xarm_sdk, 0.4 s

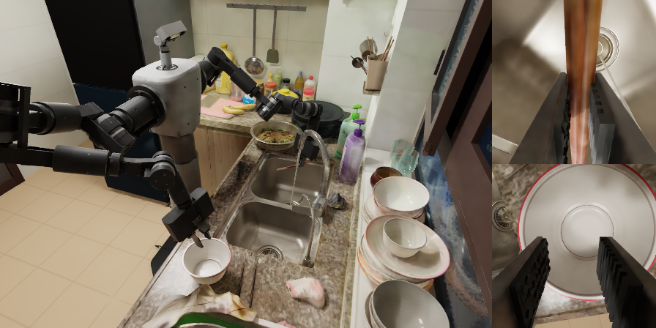R 415 -543 153, 28 5 -96, -29 -95 -14, 30. L 584 157 18, -14 -13 -98, 73 -68 -1, 10. Camera 746 -1068 842, -28 78 -56, 94 34 0
right.set_servo_cartesian([414.8, -542.9, 152.7, -171.9, -14.4, -19.2])
right.set_gripper_position(313)
left.set_servo_cartesian([583.8, 157.1, 18.3, -179.3, 11.2, 47.2])
left.set_gripper_position(104)

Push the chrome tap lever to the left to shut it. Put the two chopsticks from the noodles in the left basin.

right.set_servo_cartesian([377.7, -615.2, 146.7, -168.3, -0.5, -35.2])
right.set_gripper_position(429)
left.set_servo_cartesian([601.9, 153.6, -103.9, -178.6, 11.4, 47.2])
left.set_gripper_position(0)
